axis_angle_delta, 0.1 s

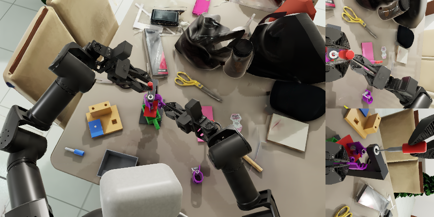R 521 -42 139, 60 66 -45, 74 -67 1, 4. L 537 22 268, -5 -76 -65, -100 7 0, 19. Camera 32 -48 1164, 42 2 -91, 7 -100 1

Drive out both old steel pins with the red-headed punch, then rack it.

right position: -1.2 -0.5 0.5; rotation: 0.63 -0.41 0.66 0.5; gripper: 0.0
left position: 0.0 0.0 0.0; gripper: 0.0
